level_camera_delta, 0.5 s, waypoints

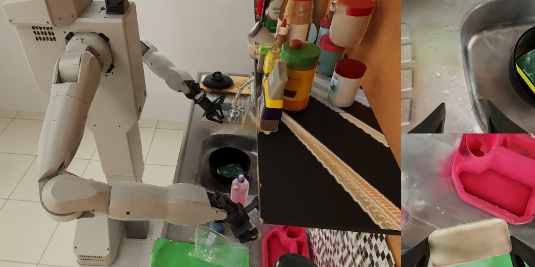R 166 993 654, 54 82 18, 33 -2 -94, 78. L 106 1057 1336, 69 69 -20, -27 -1 -96, 40. Base. Head 0 52. Camera 1144, 0 65 76, 100 0 0

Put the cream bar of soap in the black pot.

R450460540501497494490 L496500494499501501501 B500500500
